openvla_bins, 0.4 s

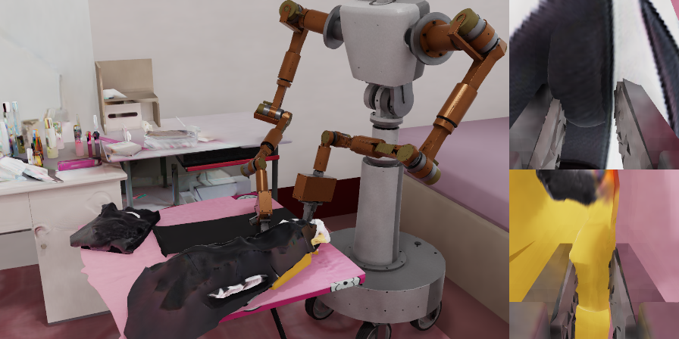R 38 243 1946, 5 93 -35, -7 36 93, 9. L 179 166 1869, -22 96 15, 72 6 69, 14. Base. Camera 929, 0 -94 -34

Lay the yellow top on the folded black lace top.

142 108 163 124 129 128 0 128 128 128 128 128 128 0 128 128 128
